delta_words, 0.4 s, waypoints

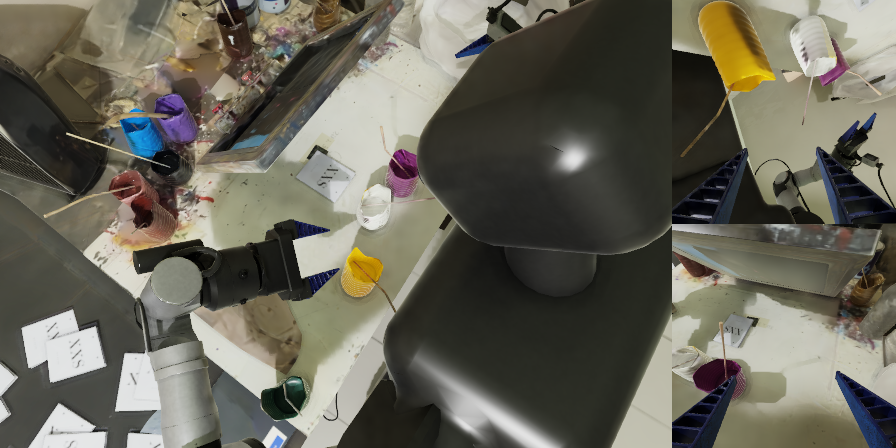R 239 718 585, -80 57 19, 24 1 97, 103. L -13 752 229, 77 51 37, -24 -31 92, 69. Camera 958, 0 94 35, 100 0 0

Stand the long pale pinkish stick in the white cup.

done
